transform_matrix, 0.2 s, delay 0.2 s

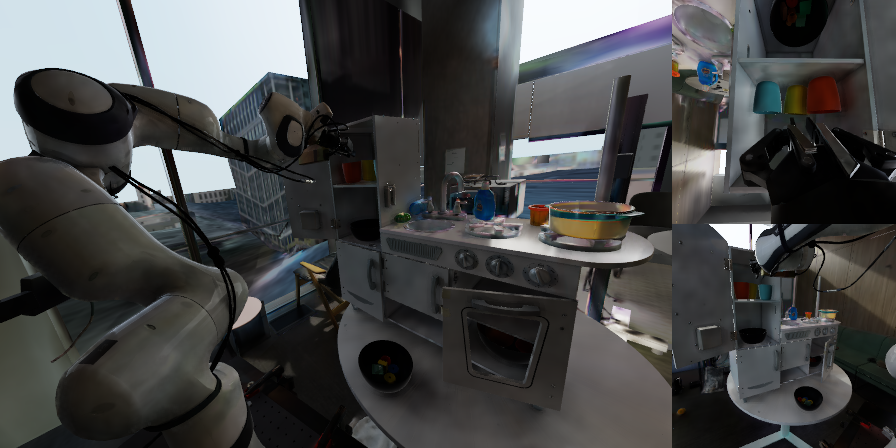R 659 118 722, 89 -18 -43, 20 98 -1, 25. Camera -75 -370 681, 75 61 -24, 60 -79 -11
matrix: -0.420 0.197 0.886 0.659 0.073 0.980 -0.183 0.118 -0.905 -0.013 -0.426 0.722; gripper: 0.025

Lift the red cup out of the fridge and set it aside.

matrix: -0.408 0.207 0.889 0.709 0.120 0.978 -0.172 0.136 -0.905 0.036 -0.423 0.722; gripper: 0.026
